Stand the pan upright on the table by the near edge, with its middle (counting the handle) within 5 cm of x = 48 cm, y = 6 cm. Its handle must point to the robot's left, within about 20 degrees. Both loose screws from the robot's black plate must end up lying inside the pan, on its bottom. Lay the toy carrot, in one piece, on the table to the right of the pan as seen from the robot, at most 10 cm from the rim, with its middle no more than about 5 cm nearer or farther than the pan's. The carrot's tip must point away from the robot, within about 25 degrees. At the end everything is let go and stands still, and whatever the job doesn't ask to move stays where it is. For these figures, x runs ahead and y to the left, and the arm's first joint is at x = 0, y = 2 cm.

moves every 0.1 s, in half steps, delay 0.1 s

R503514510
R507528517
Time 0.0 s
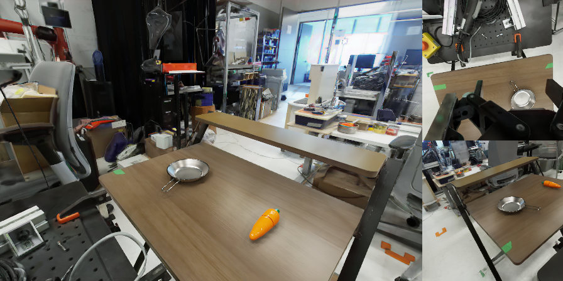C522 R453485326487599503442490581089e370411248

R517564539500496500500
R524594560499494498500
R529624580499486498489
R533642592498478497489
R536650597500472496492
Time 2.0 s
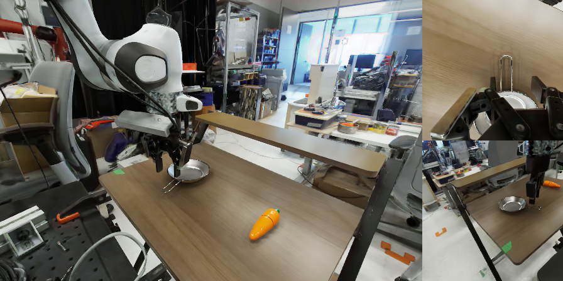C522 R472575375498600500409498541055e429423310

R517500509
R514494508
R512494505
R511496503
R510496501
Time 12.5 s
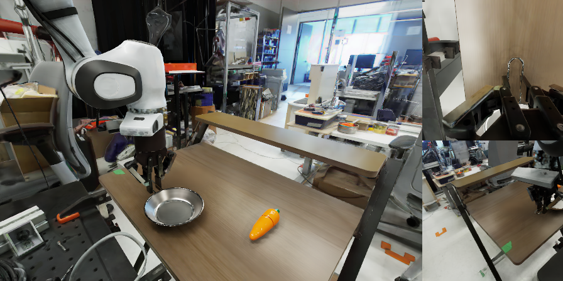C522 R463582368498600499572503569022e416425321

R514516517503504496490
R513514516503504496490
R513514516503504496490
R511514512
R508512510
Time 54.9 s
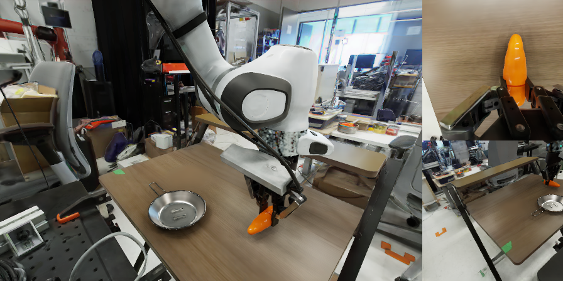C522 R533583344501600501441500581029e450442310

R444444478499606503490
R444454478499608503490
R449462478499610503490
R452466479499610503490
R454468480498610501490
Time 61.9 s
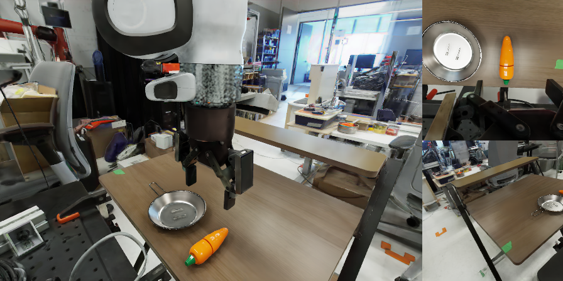C522 R500558328500600500573500432089e412417311

hold
hold
hold
hold
hold
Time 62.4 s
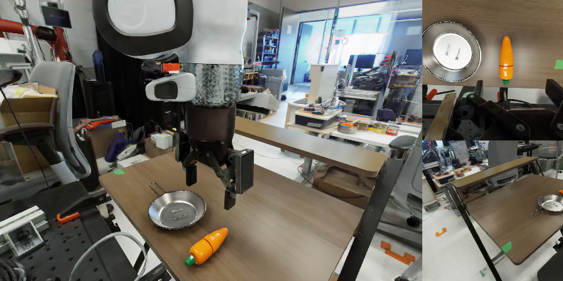C522 R501558328500600500573500432089e412417311

hold
hold
hold
hold
hold
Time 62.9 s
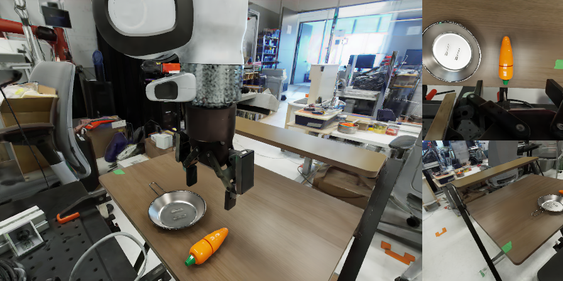C522 R501558328500600500573500432089e412417311

done
